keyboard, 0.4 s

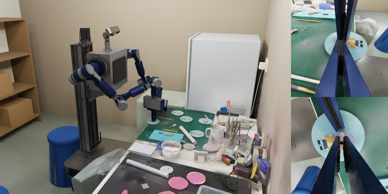R 60 823 1765, 0 100 0, 82 0 -57, 5. L 76 822 1804, -15 41 -90, -99 0 17, 0. Camera 845, 0 34 94, 100 0 0

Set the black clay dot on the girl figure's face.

R> d1 f1 z15
